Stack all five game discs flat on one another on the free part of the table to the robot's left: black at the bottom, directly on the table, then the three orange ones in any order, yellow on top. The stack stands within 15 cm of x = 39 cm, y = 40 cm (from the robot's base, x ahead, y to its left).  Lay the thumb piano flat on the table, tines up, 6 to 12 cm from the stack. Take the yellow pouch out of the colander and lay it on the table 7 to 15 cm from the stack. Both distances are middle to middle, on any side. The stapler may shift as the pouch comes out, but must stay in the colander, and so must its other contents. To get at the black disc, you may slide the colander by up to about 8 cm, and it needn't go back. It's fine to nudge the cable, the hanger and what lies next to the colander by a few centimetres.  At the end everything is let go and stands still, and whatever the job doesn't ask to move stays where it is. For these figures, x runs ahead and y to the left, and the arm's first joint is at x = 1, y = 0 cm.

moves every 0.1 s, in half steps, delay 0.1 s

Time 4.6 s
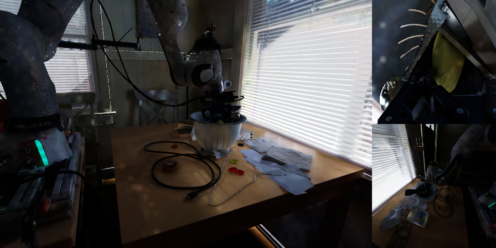C516 R541566476519596520402518510063e457432408

R511518502497506497500
R510514501498506499500
R508514499498506499500
R508514499498506499500
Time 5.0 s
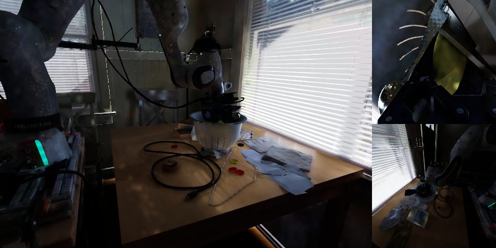C516 R542567476520596520402518510063e458434409

R508514499498506499460
R508514499498506499460
R508514499498506499460
R504514501497506500460
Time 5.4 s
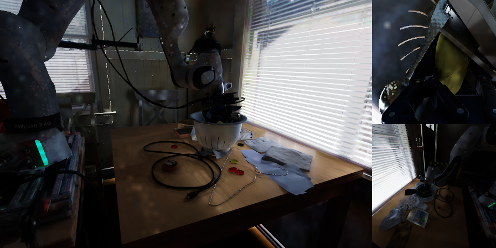C516 R542567476520596519402518511049e458434409

R504510501498504499460
R504510501498504499460
R504510501498502499460
R504510501
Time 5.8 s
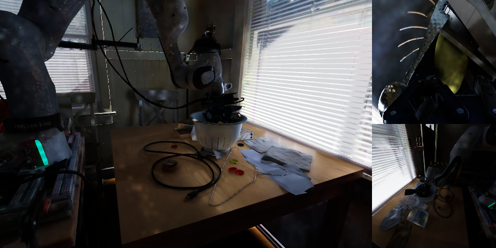C516 R542567476521596519402519512047e458434410

R504510501
R504510501
R504510501
R504510501
R504510501
R504510501
R504510501
R504510501
R504510501
R504510501
R504510501
R504510501
R504510501
R504510501
R504510501
R504510501
R506498511
R508486518
R510472525
R512460529
R509438523
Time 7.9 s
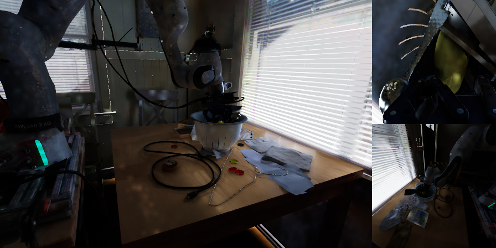C516 R543566478521596519403520512046e457434411

R505420515
R499380507
R491344498498504506460
R454324505495512512460
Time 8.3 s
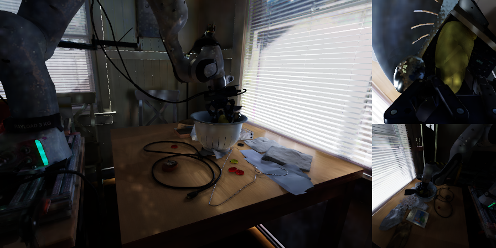C516 R547557482523595520403522511044e455432411

R417320513494520516460
R362368531489536522490
R318420548486550528490
R289468557482558532490
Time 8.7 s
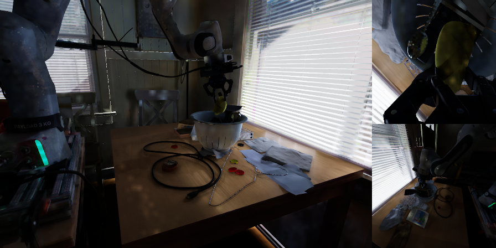C516 R540536487520597515404517522044e446422410

R284492556482560532490
R295508550481564531490
R306516543479566530490
R319534544478568531490
